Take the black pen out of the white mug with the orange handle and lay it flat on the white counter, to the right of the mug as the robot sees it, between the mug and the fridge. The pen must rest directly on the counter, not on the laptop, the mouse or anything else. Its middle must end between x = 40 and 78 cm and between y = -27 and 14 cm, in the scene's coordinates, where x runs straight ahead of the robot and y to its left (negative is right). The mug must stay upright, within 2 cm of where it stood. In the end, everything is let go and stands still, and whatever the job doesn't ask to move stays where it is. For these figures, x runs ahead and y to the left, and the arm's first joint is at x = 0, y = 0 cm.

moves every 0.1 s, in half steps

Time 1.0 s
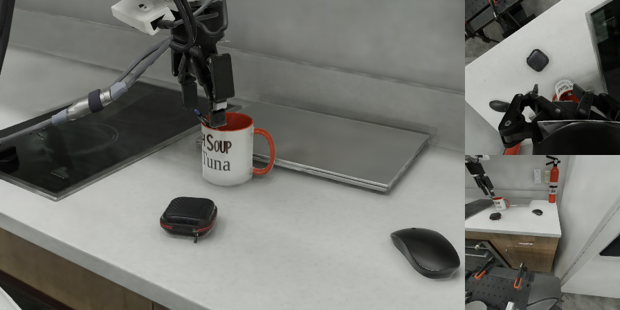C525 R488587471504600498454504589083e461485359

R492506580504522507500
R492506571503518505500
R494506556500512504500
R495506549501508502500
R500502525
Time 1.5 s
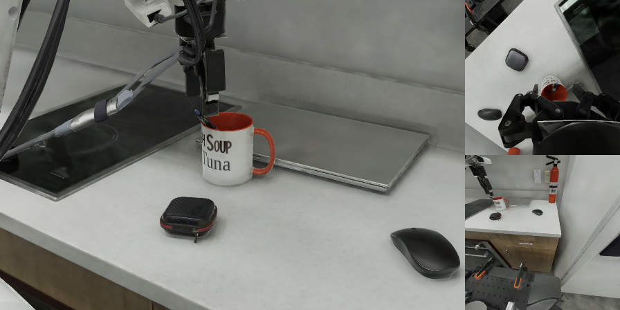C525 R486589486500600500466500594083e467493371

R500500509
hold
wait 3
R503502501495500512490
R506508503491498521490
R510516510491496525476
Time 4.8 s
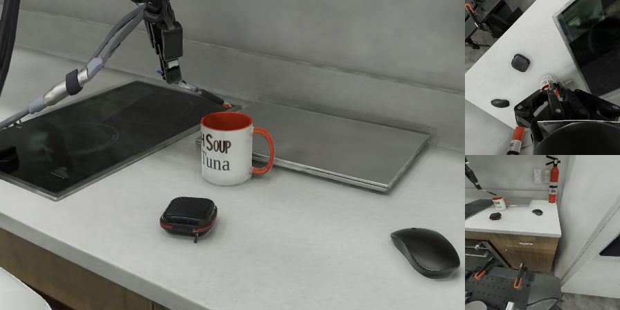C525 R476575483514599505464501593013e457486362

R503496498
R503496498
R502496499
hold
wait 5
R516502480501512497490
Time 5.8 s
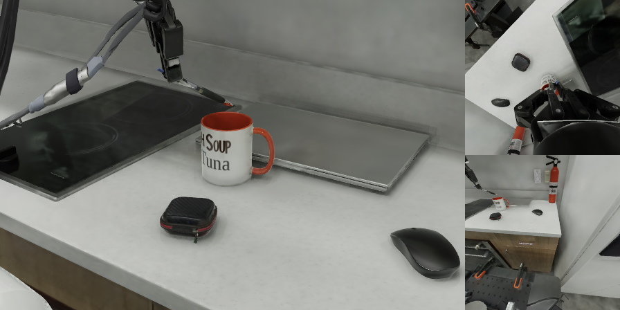C525 R477574483515599505466501594013e457485361

R532504459502524495490
R546508438501530490490
R550514433503534489490
R560528423500538484490
R570538415500538479490
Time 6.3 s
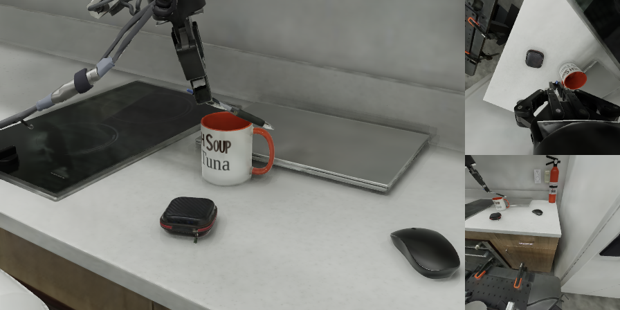C525 R491578465527596498498503600013e455481352

R569550414499536478490
R567558415500532475490
R564570418499528473490
R559578426498524471490
R550586438497518474490
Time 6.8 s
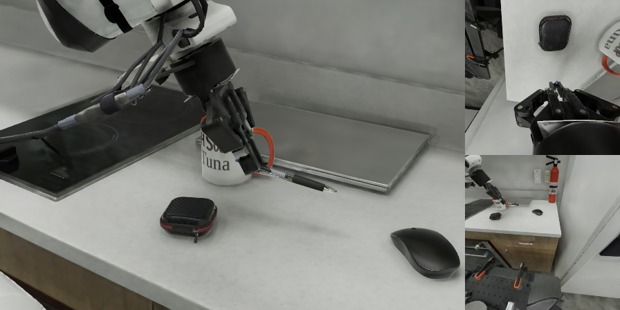C525 R507595443547587486526502597013e455481350

R547590449495514475490
R533584465498510480490
R522570478498506485490
R509550491499502489490
R506540494498502492490
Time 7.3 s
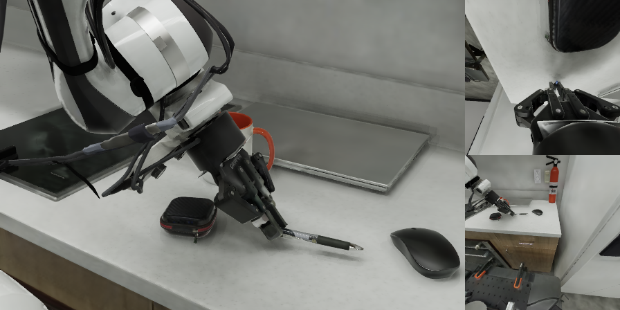C525 R514613435558579480533500595013e460484358

R502528499
R503520501
R502510503
R499506503
hold
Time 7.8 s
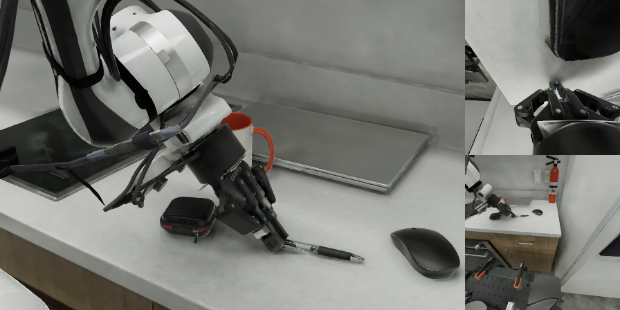C525 R514616435559578479533500594013e461486360

hold
hold
R500502500499500498522
R500500500499500498522
R498472501500500500536
R498442501502500503528
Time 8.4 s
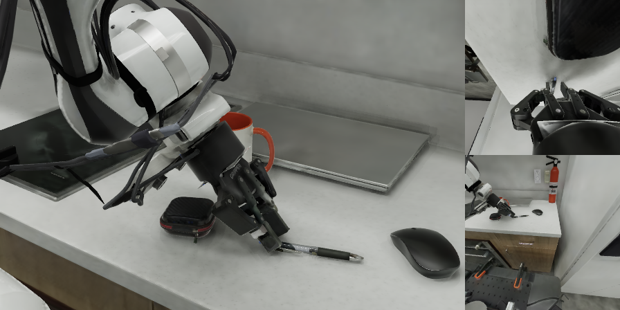C525 R514613436559578480533500594034e460485359

R493412499503500510538
R486406496504500516530
R481416499505500520536
R481424499506500524528
R487460498502500515519
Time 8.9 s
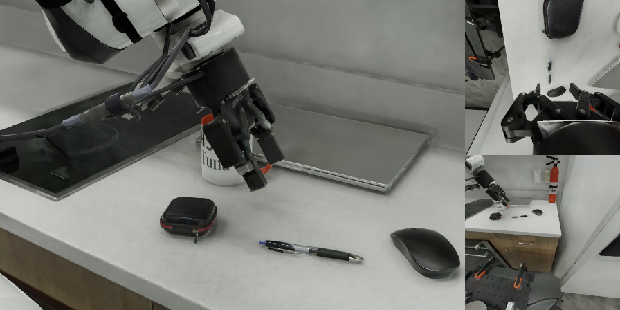C525 R511592437547587484533499594076e453479345

R496488497498498505511
R496510497
R498504501
hold
hold
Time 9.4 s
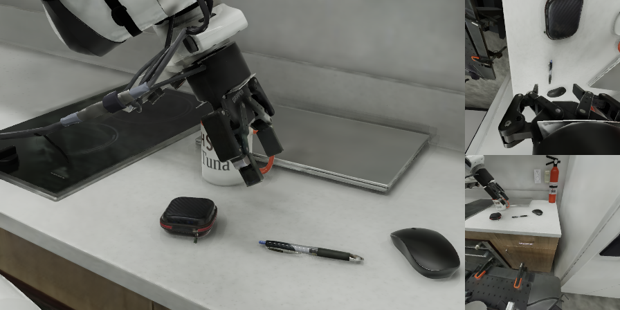C525 R511592437545588484532501595083e453479345

hold
hold
hold
hold
hold
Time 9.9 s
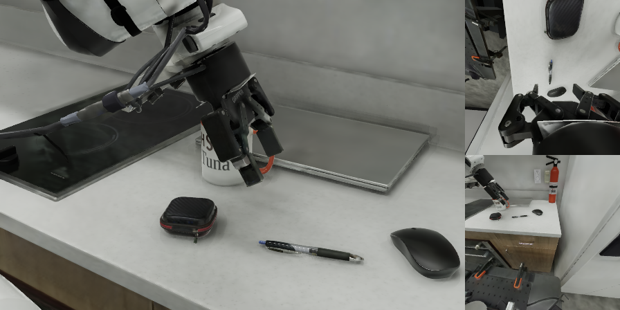C525 R511592437546587484532501595083e453479344

hold
hold
hold
hold
hold
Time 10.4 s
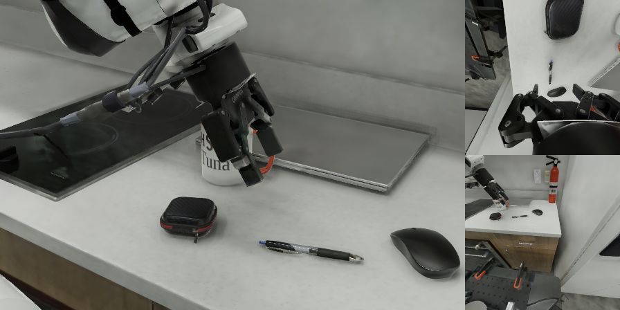C525 R511592437546587484532501595083e453479344

done
